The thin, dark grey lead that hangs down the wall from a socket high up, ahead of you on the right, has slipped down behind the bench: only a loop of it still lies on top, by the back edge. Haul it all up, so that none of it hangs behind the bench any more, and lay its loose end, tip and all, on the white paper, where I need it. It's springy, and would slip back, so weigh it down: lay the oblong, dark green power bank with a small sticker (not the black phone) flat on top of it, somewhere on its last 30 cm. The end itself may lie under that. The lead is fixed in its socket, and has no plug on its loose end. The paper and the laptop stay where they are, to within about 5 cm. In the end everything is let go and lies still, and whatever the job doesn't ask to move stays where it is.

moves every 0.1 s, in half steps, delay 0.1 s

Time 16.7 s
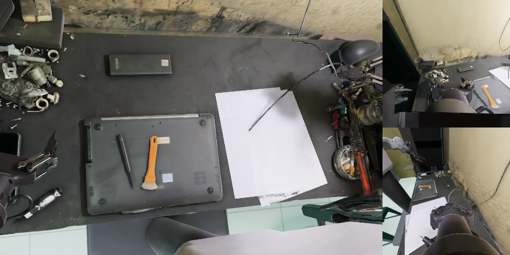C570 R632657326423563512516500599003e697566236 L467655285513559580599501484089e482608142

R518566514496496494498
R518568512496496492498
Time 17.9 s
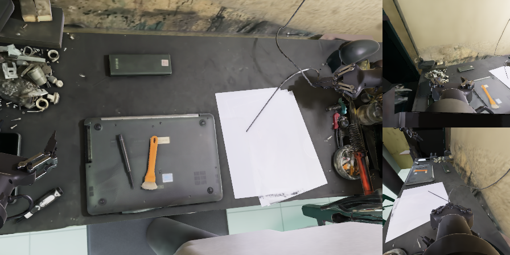C570 R638690332428569507510501599003e689571262 L467655285513559580599501484089e482608142

R504522502
R502520502
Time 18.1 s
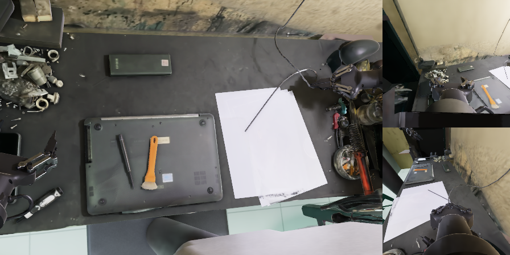C570 R638692332428569507510501600003e689572264 L467655285513559580599501484089e482608142

R502518502500500498498
R502518502
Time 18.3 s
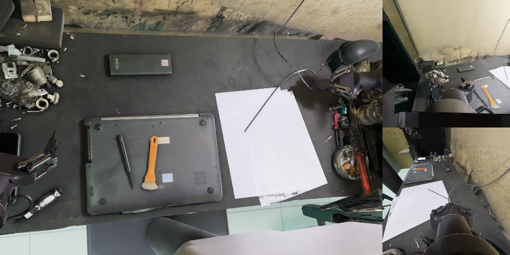C570 R639694332428570507510501599003e688573265 L467655285513559580599501484089e482608142

R502516502
R502516502
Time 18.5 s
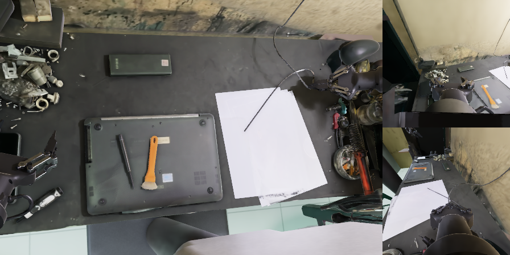C570 R639696332429570506510501600003e688573266 L467655285513559580599501484089e482608142

R502512502e500512498
R502506500e502510494
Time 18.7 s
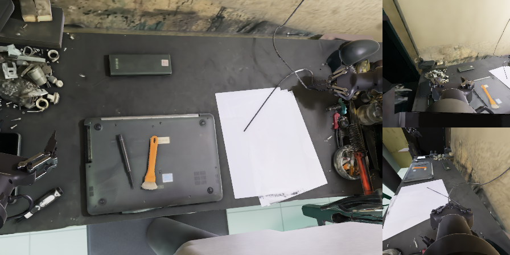C570 R639697332429570506509501600003e687574266 L467655285513559580599501484089e482608142

hold
R504502500
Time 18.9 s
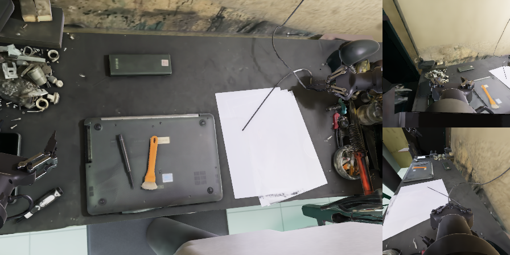C570 R638697332429570506510501600003e687575266 L467655285513559580599501484089e482608142

hold
hold
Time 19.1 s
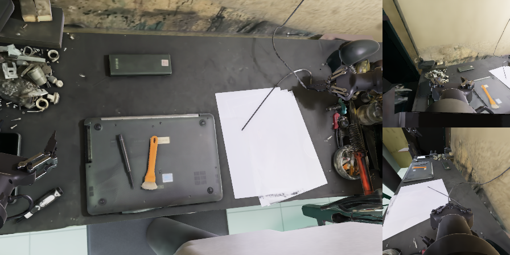C570 R639697332429570507510501600003e688575266 L467655285513559580599501484089e482608142

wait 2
L502504504e500506504
L510512516502506498500e498522514
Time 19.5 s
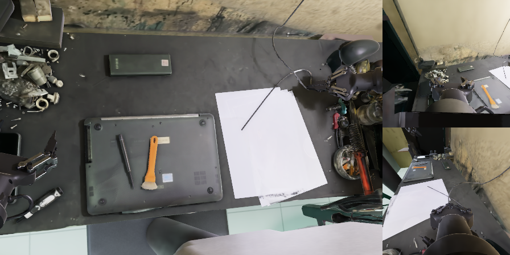C570 R639697332429570506510501600003e688575266 L468655285513559580599501483089e482609142

L524526534504512496500e494544532
L538538554506516494500e490562550
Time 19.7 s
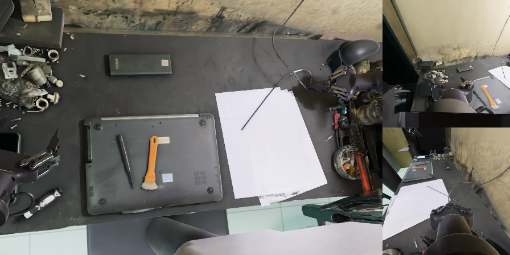C570 R639697332429570506510501600003e688575266 L470658288517558580598500480089e482613145

L556546570508524492500e488576568
L571552582508532494500e483584586
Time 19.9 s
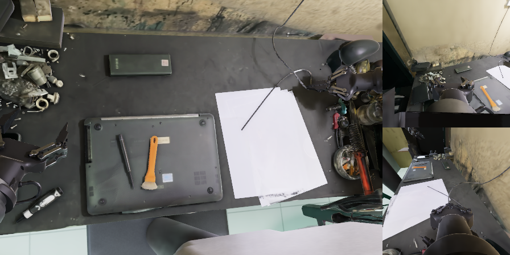C570 R639697332429570507510501600003e688575266 L474661293522556580597499474089e481618149

L585558591508536496500e481586604
L601560597506542500500e479584622
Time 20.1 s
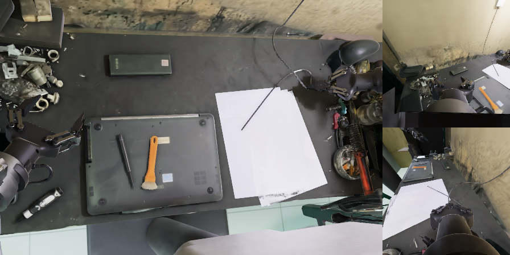C570 R639697332429570507510501599003e688575266 L481666301533554578593498462089e479627159

L609562597502548504500e475576638
L611556595502554510500e471564650
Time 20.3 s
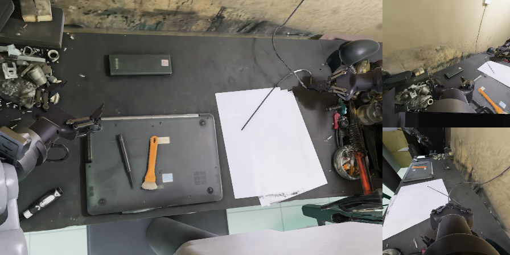C570 R639697332429570507510501599003e688575266 L495674313547553570583500444089e477637175

L603556587500556516500e471548654
L588554577498554522500e471532654
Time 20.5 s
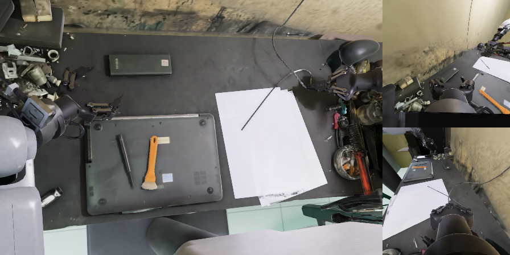C570 R639697332429570507510501599003e688575266 L504678319555555563573504432089e474641186

L566552566496552528500e473516650
L542548556494548532500e473502642
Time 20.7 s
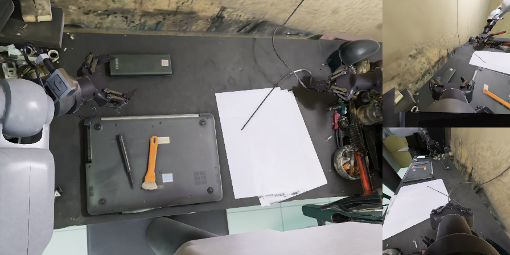C570 R639697332429570507510501599003e687575266 L512684326561561551558509419089e472644201

L518540548492542534500e475490628
L498532540492536532500e479482610
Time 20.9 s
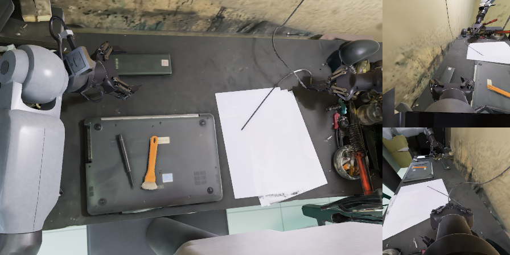C570 R639697332429570507510501599003e687575266 L516690332560571536539513409089e469643218

L486524534494528528500e483480588
L480518524494518522500e486482564
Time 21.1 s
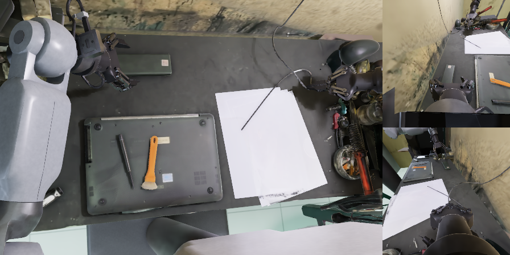C570 R639697332429570507510501599003e687575266 L515691335557577530530514406089e467642225

L486510514496510514500e492488536
L492504506500504506500e496494514
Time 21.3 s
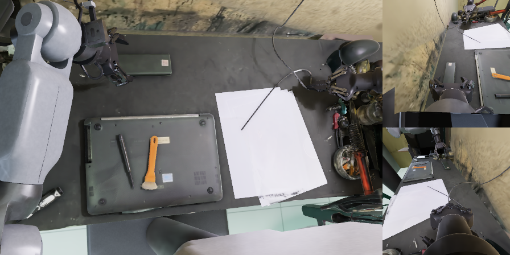C570 R639697332429570507510501599003e687575266 L514693337553581525524514404089e466641231

L496502500
hold
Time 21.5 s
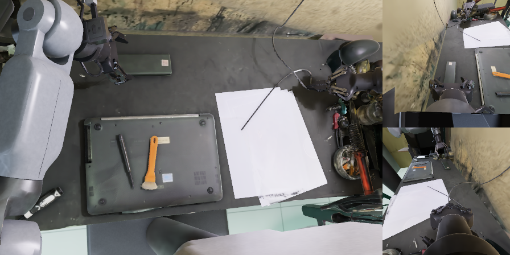C570 R639697332429570507510501599003e687575266 L513693338552582525523515404089e466640232

hold
hold
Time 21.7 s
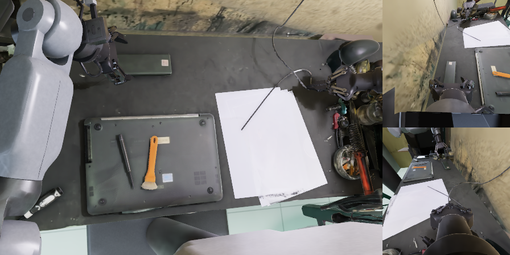C570 R639697332429570507510501599003e687575266 L513693338552582525523515404089e466640232

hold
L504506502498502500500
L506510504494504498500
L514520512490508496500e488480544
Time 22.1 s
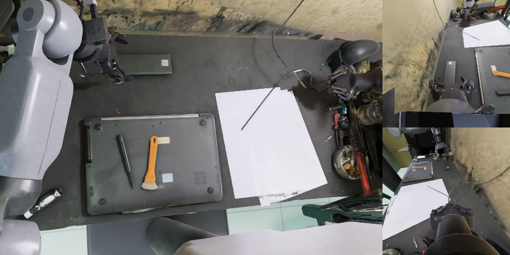C570 R639697332429570507510501599003e687575266 L513694338552582524522514403089e466640233

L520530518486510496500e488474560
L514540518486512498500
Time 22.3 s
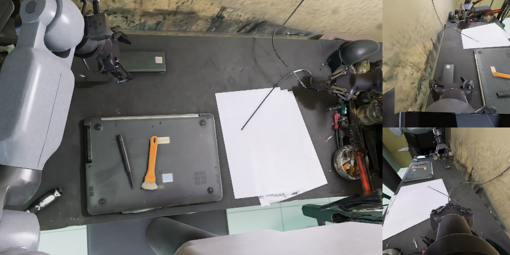C570 R639697332429570507510501599003e687575266 L516697339555582517518509402089e465638239

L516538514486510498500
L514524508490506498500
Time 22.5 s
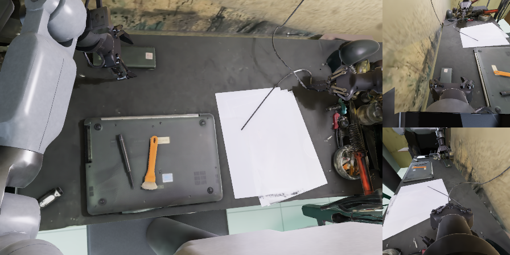C570 R639697332429570507510501599003e687575266 L517701341556582511514504401089e466636244

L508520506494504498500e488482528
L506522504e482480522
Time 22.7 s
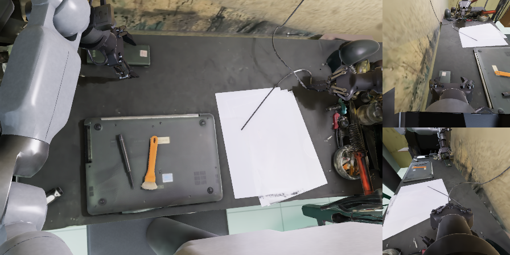C570 R639697332429570507510501599003e687575266 L519702341558581509513502401089e466635247

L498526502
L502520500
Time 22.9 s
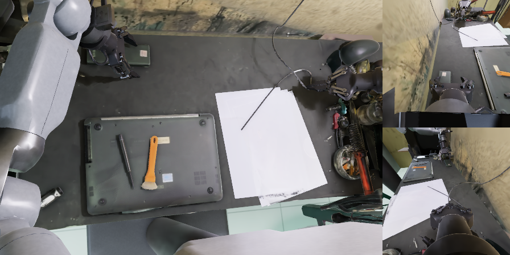C570 R639697332429570507510501599003e687575266 L519705341557582508512501401089e465634248

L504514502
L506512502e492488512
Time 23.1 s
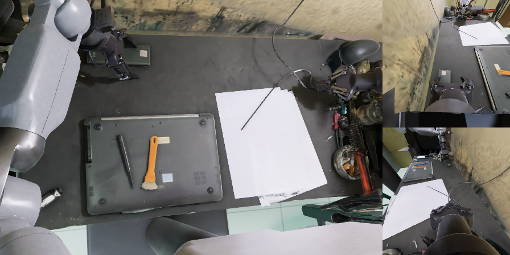C570 R639697332429570507510501599003e687575266 L519706341557581508512501401089e465633249

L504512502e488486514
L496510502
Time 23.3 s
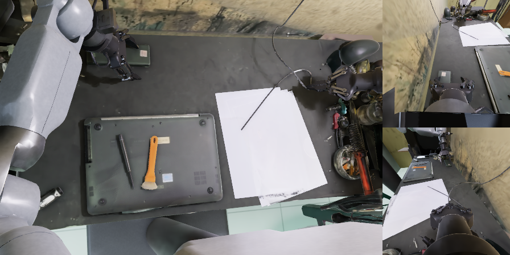C570 R639697332429570507510501599003e687575266 L520707342558581508512501401089e464633249

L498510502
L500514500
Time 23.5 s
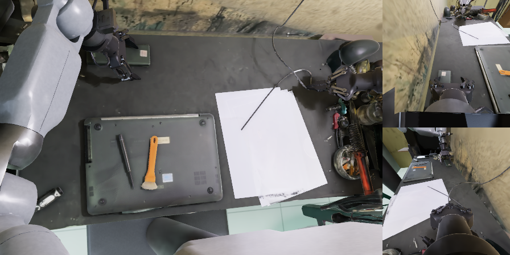C570 R639697332429570507510501599003e687575266 L520707342558581508512502401089e464632250

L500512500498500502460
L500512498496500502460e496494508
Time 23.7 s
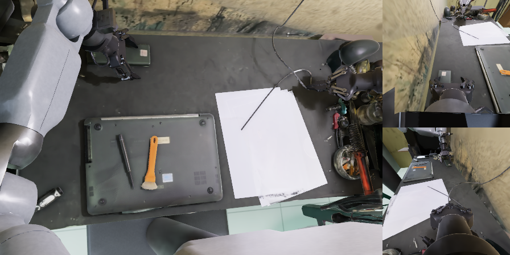C570 R639697332429570507510501599003e687575266 L519707343558581509512503401080e463632250

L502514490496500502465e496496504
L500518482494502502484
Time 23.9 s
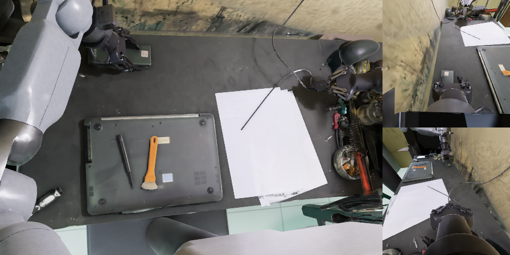C570 R639697332429570507510501599003e687575266 L520706345558581510513504401051e463631251

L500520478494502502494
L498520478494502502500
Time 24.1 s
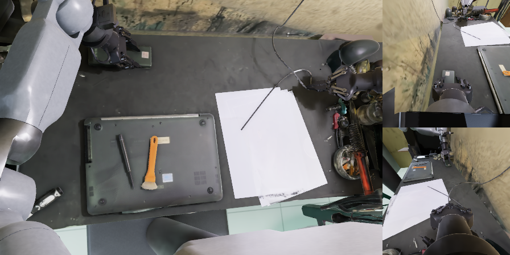C570 R639697332429570507510501599003e687575266 L520706345558581510512503401047e463631251

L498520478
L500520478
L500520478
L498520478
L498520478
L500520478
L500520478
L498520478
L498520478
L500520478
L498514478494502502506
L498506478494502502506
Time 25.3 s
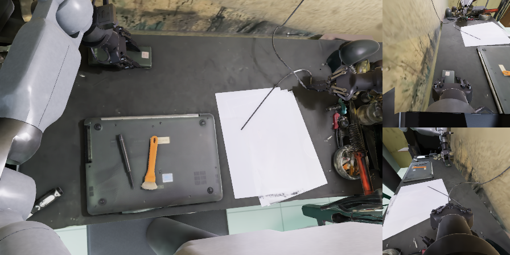C570 R639697332429570507510501599003e687575266 L520706345558581510512503401048e463631251

L486498484494502502520
L472492492496504502517
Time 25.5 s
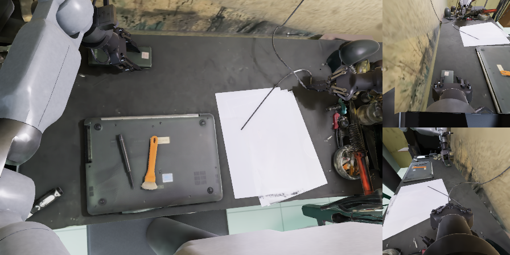C570 R639697332429570507510501599003e687575266 L519706342558581507511501401057e462630251

L452492504496506502524e474472518
L446494512498506500516e474466526
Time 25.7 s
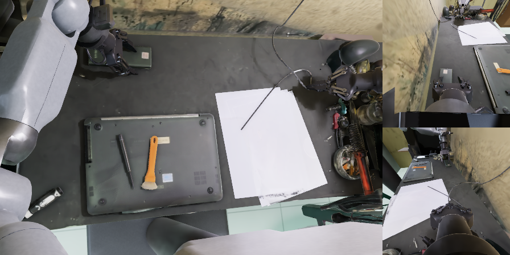C570 R639697332429570507510501599003e687575266 L516705342558581505509500400071e460628253

L454500510498504502510
L466510504498504502510
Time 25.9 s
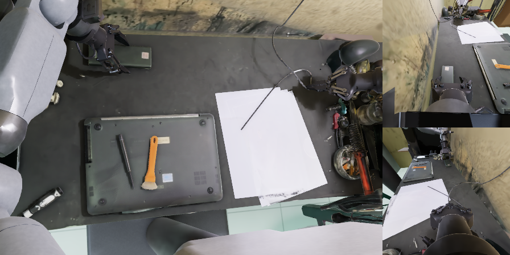C570 R639697332429570507510501599003e687575266 L510705343557582504507499400081e459626254

L474512504498504502508
L478510504498502502505
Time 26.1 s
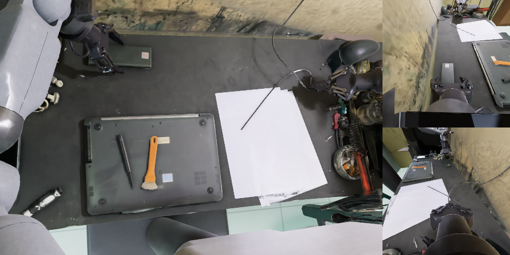C570 R639697332429570507510501599003e687575266 L508706343557582503506499400085e458625255

L490512504e494484514
L498514502e494486514
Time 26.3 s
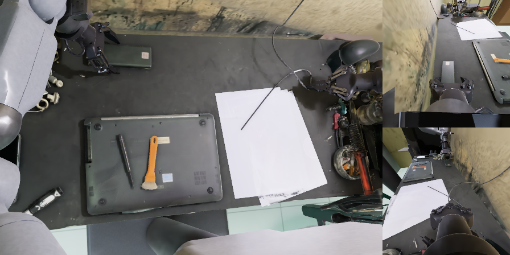C570 R639697332429570507510501599003e687575266 L507707344557582502505499400088e458624257

L494516500
L496514500
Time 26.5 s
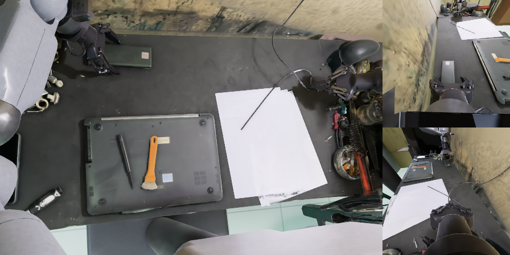C570 R639697332429570507510501599003e687575266 L506709344557582502505499400088e458623257

L498510502
L502510502
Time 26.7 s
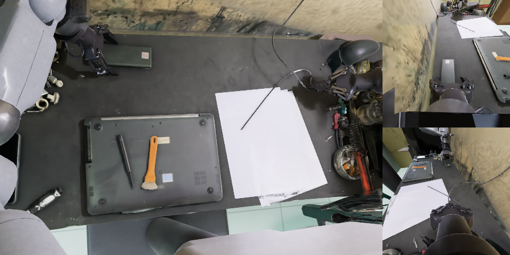C570 R639697332429570507510501599003e687575266 L506710344557582502505499400088e458623257

L502512502
L502508502e496490510
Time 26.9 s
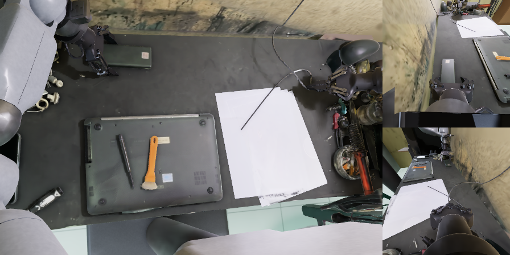C570 R639697332429570507510501599003e687575266 L506711344557582502505499400088e458623258

L502504502500500500460e494488510
L498504498498500500460
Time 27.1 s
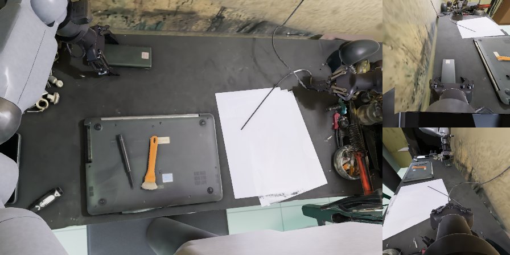C570 R639697332429570507510501599003e687575266 L507711345557582503505500400078e458622259

L498506494498500500466
L498508490498502502484
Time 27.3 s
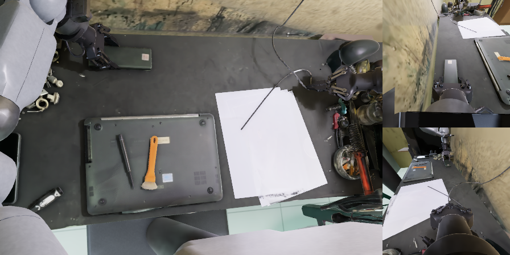C570 R639697332429570507510501599003e687575266 L506710345558582503506500400061e457622259

L498508490498502502484
L498508492498500502484
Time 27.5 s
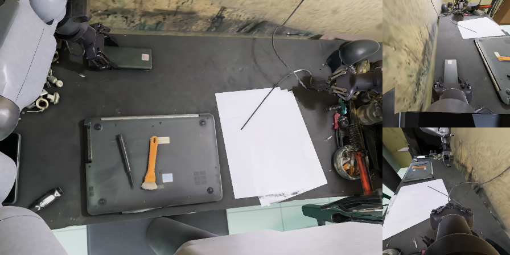C570 R639697332429570507510501599003e687575266 L506710345558582503505500400061e457622259

L498508492
L498508492
L498508492
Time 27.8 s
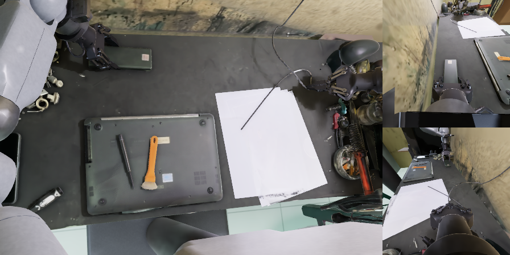C570 R639697332429570507510501599003e687575266 L506710345558582503505500400061e457622259

L498508492
L498508492
L498508492
L498508492
L498508492
L498500492
L498492492
L500470494
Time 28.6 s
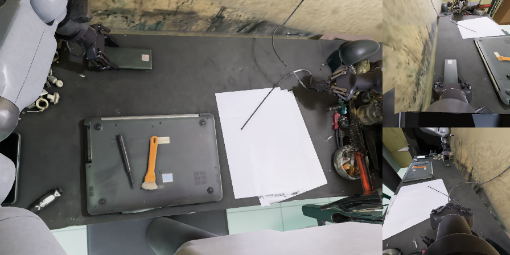C570 R639697332429570507510501599003e687575266 L506710345557582502505499400062e457622258

L502450500
L524440504502502498490
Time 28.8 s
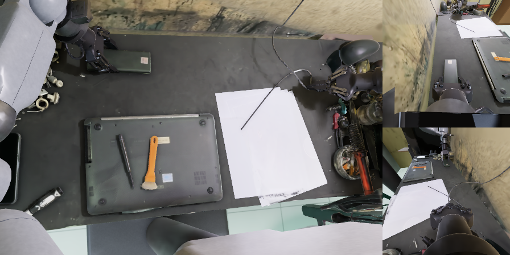C570 R639697332429570507510501599003e687575266 L506709342556583501505497400061e455621257

L542442502e482482502
L564458498504504496490e490486504
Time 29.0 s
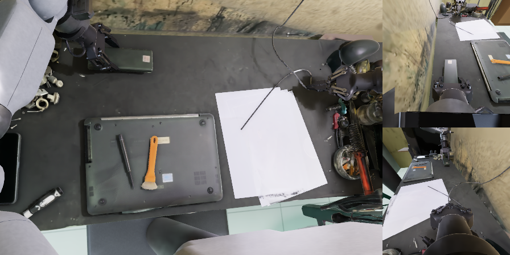C570 R639697332429570507510501599003e687575266 L510703341557582500505497400061e453620257

L568474492504506500490
L564482490
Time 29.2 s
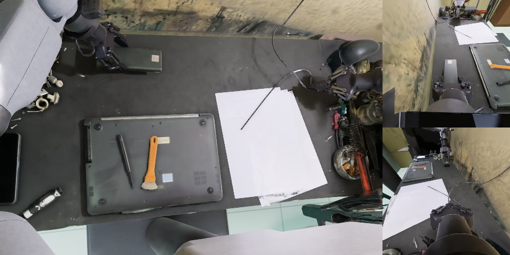C570 R639697332429570507510501599003e687575266 L514701341556583500504497400061e453619257

L568486490502504498490
L570490490502504498490
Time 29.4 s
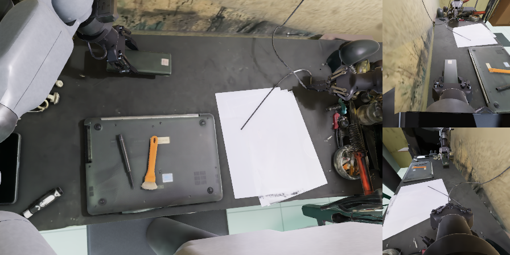C570 R639697332429570507510501599003e687575266 L520700339556583499502497400061e454620257

L574490488502506498490
L576488488502506498490
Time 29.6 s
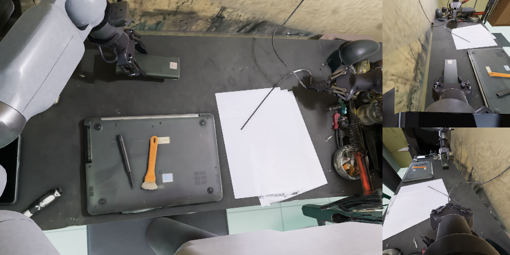C570 R639697332429570507510501599003e687575266 L528700337556583498500497400061e456621257

L576490488
L574490488502504498490
